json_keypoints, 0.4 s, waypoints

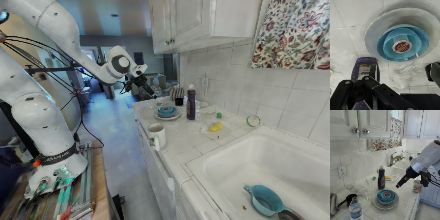R 523 59 177, 55 -10 -83, 19 98 1, 80. Camera 217 -603 376, 46 80 -38, 85 -52 -7
{"arm": {"points": [457.6, 70.9, 277.1, 513.7, 9.8, 176.9, 532.6, 108.3, 177.7]}}

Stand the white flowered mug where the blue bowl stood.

{"arm": {"points": [358.0, -60.5, 272.2, 377.9, -139.6, 170.9, 439.9, -60.9, 171.2]}}
